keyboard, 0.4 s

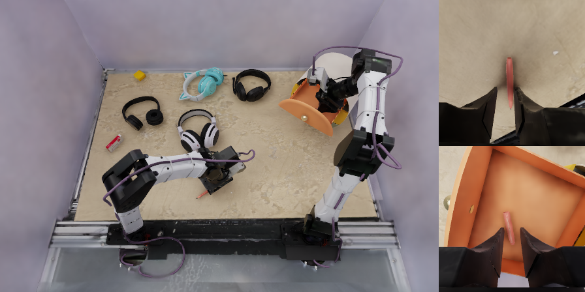R 350 778 556, -52 82 24, 31 -8 95, 27. L -40 968 320, 12 99 12, 56 3 -83, 27. Camera 984, -1 89 46, 100 1 0

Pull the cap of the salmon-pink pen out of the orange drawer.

R> d1 f1 x1 L> x1
